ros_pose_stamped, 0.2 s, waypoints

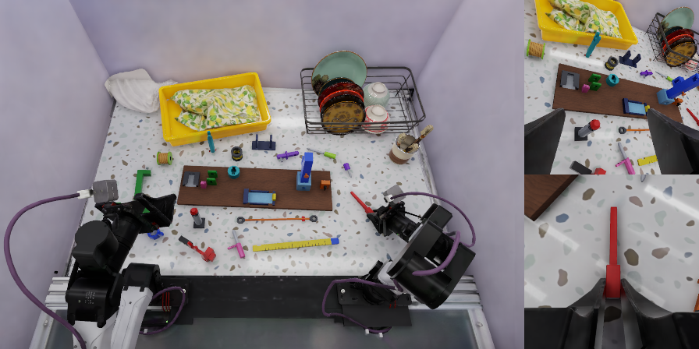R 232 -338 19, 76 48 -44, 55 -84 2, 14. L 169 255 257, 96 -19 -19, -8 -88 47, 85. Camera -159 8 966, 49 -1 -87, 0 -100 1
right_pose: {position: {x: 0.2322, y: -0.3383, z: 0.0188}, orientation: {x: -0.813, y: -0.247, z: -0.508, w: 0.141}}
right_gripper: {position: 0.0136}
left_pose: {position: {x: 0.1693, y: 0.2546, z: 0.2569}, orientation: {x: 0.763, y: 0.115, z: 0.598, w: 0.217}}
left_gripper: {position: 0.0854}

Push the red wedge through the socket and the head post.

right_pose: {position: {x: 0.2280, y: -0.3230, z: 0.0781}, orientation: {x: -0.896, y: -0.194, z: -0.382, w: 0.114}}
right_gripper: {position: 0.0000}
left_pose: {position: {x: 0.1692, y: 0.2547, z: 0.2573}, orientation: {x: 0.763, y: 0.115, z: 0.598, w: 0.217}}
